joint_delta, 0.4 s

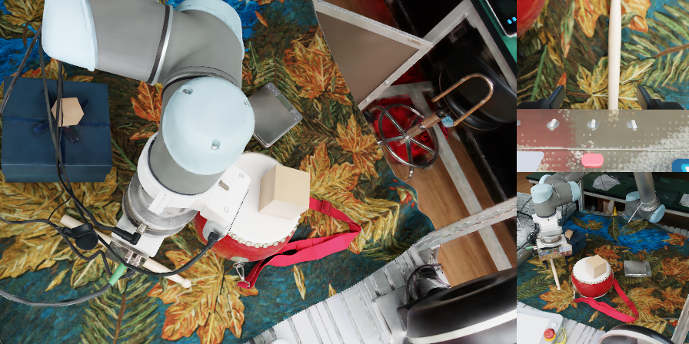R joints -26 -63 82 -108 -90 -68, 639 -183 55, 0 0 -100, 68 -74 0, 82. Camera 800 -370 761, -25 51 -83, 38 84 40

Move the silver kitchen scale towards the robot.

R517380532589500517528
